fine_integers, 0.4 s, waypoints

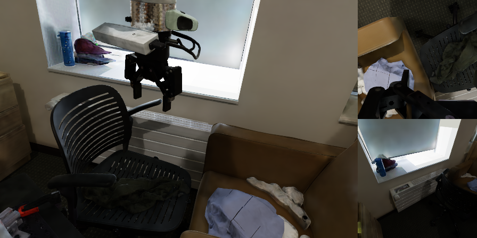R 377 -63 261, 1 0 -100, -3 100 0, 88. Camera 14 -416 502, 71 52 -48, 63 -77 8
37735,-6292,26054,-536,31282,-8,8800

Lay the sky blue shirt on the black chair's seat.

45818,-13140,15822,232,30734,-291,8800
